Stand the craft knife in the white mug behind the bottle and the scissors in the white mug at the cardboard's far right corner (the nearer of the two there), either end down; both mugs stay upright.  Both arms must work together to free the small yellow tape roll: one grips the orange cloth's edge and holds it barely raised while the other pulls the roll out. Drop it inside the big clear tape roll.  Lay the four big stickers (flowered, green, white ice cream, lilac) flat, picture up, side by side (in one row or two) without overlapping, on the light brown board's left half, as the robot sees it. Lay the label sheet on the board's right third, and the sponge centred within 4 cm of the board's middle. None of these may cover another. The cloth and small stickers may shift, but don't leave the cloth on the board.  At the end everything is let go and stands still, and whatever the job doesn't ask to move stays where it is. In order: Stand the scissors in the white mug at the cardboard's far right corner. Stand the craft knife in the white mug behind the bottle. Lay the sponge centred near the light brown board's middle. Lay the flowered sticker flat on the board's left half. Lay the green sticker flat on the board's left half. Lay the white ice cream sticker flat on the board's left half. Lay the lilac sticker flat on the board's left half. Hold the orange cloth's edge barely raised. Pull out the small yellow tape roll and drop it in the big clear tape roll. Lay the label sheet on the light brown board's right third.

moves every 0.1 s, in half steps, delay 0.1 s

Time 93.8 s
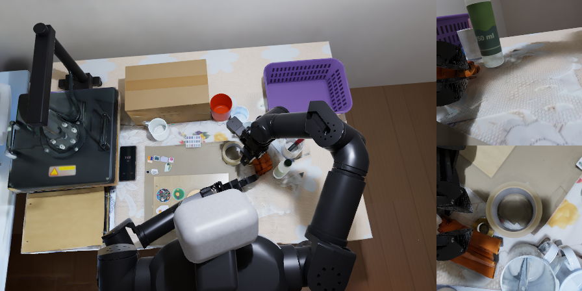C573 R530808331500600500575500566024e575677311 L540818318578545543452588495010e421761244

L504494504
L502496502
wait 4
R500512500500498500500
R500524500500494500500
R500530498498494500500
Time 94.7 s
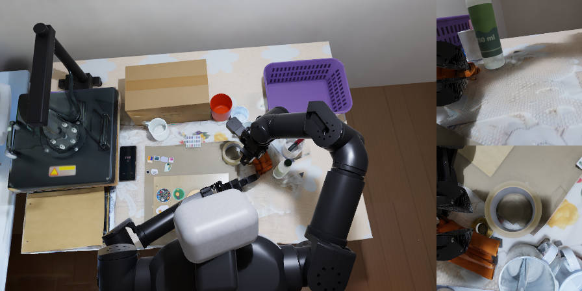C573 R530810332499600500574500567024e574678311 L541817318578545544453588495010e421761244

R498530500498494500500
R500530502500494498500
R500530500500494498500
R500520500
R500520500
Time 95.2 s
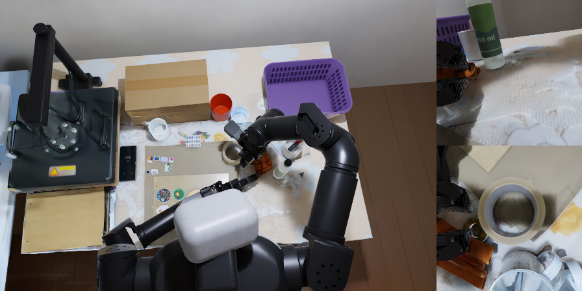C573 R530817332500600500571500571024e571683312 L541817318578545544453588495010e421761244

R500522500
R502526498
R504518498
R504512498e508516499
R504510498e510514499
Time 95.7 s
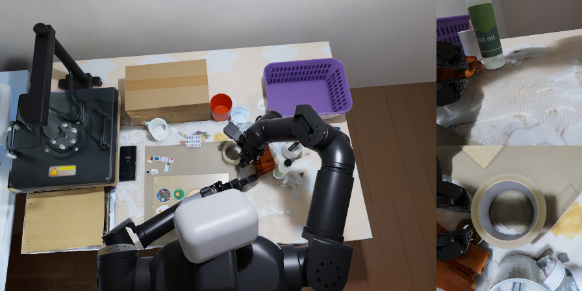C573 R529821332500600500570500571024e570686313 L541817318578545544453588495010e421761244

R502506498500500500477
R504502498500500500477
R502500498500500500485
R500500498500500500490
R500500498500500500490
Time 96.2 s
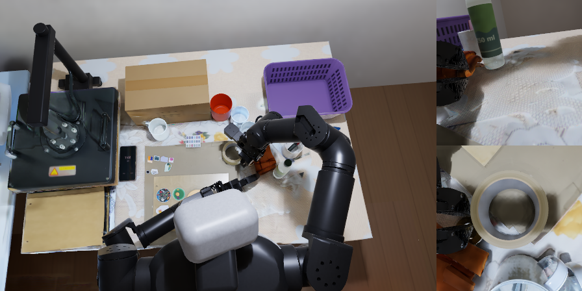C573 R530822332500600500571500571012e571688313 L541817318578545544453588495010e421761244

R500500498500500500490
R500498498
R500494500
R496494494
R493494491
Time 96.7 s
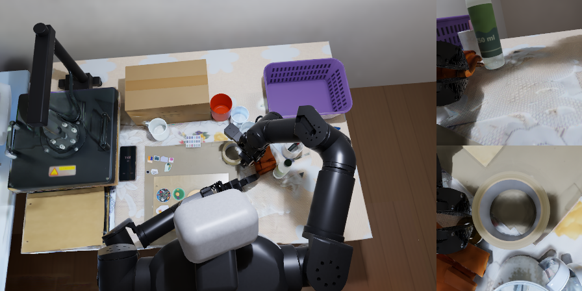C573 R530822331500600500570500571012e572688312 L541817318578545544453588495010e421761244

R491496489
R491496491
R491494491
R490494493
R490494497
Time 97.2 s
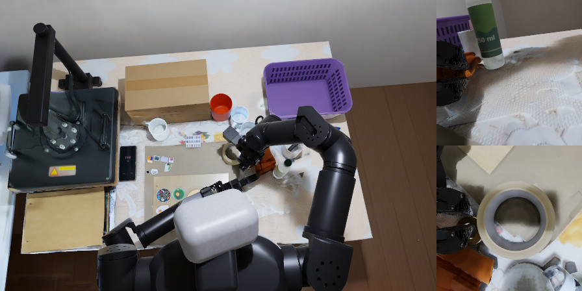C573 R528822328500600500570500571012e572687312 L541817318578545544453588495010e421761244

R492496497
R492496497
R490496495
R490496495
R490496495
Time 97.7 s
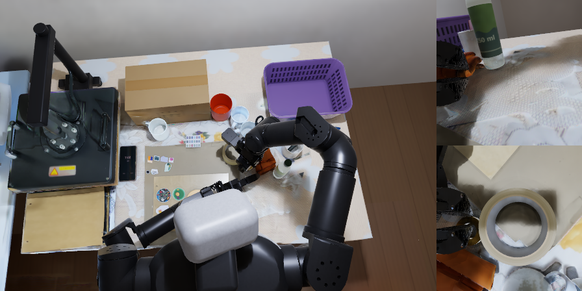C573 R527821326500600500570500571012e572687312 L541817318578545544453588495010e421761244

R490496495
R490496495
R490496495
R490496495
R492496497e508506499
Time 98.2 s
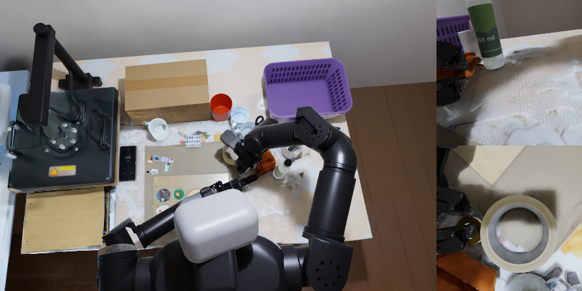C573 R526821324500600500570500571012e572688312 L541817318578545544453588495010e421761244

R494496500e508506499
R496498500
hold
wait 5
R500478500
R500456500
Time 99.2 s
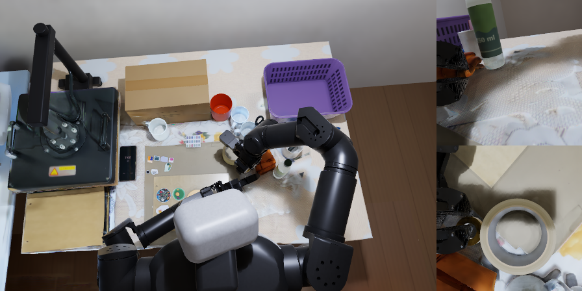C573 R526818323500600500570500571012e574686312 L541817318578545544453588495010e421761244

R498440506
R497436508
R493452510
R489470515
R487488515
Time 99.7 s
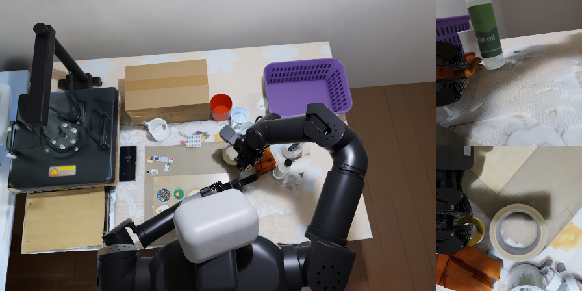C573 R525808325500600500570500571012e575680311 L541817318578545544453588495010e421761244

R484494521
R482498523
R482500525
R480500523
R487500515
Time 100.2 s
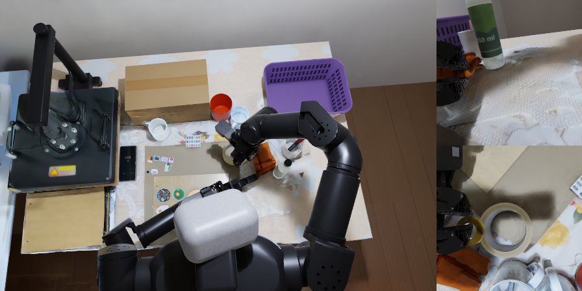C573 R521807330500600500570500571012e571679312 L541817318578545544453588495010e421761244

R485500515
R483502519
R478500522
R487500515
R487502515e494518504
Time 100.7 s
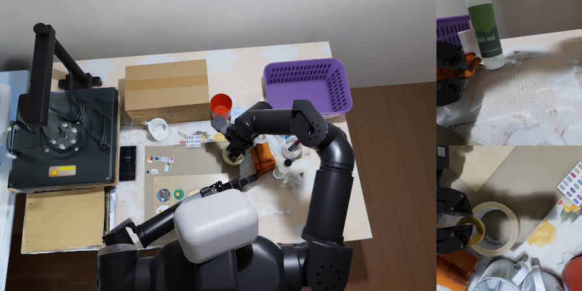C573 R517807335500600500570500571012e565681313 L541817318578545544453588495010e421761244

R483504519e490524503
R476504524
R483514519
R489524513
R494526506
